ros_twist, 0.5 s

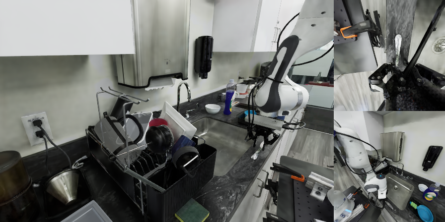R 274 -243 27, 0 0 -100, 99 -16 -1, 35. Camera 257 565 464, 54 -77 -35, -82 -57 0

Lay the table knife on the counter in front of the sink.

twist: {linear: {x: 0.000, y: -0.001, z: 0.196}, angular: {x: 0.00, y: 0.00, z: 0.00}}
gripper: {position: 0.036}
